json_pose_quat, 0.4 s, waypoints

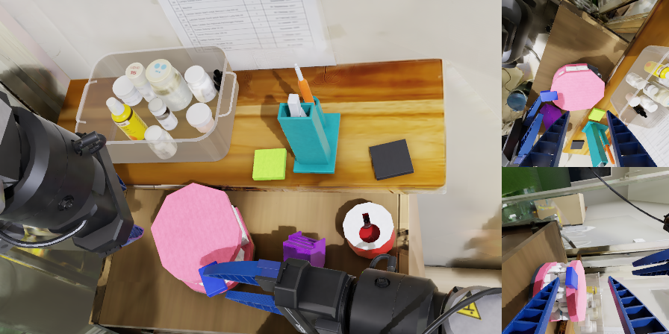R 318 52 63, 11 99 -9, 12 8 99, 65. L 368 140 169, 22 5 -97, 83 51 22, 50. Camera 151 -195 717, 42 31 -85, 14 -95 -28
{"right": {"position": [0.318, 0.052, 0.063], "rotation": [0.001, 0.082, 0.733, 0.675], "gripper": 0.065}, "left": {"position": [0.368, 0.140, 0.169], "rotation": [0.085, 0.491, 0.864, 0.079], "gripper": 0.050}}

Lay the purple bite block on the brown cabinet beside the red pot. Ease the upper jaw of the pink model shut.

{"right": {"position": [0.316, 0.037, 0.063], "rotation": [0.001, 0.084, 0.732, 0.676]}, "left": {"rotation": [0.085, 0.490, 0.864, 0.079], "gripper": 0.051}}
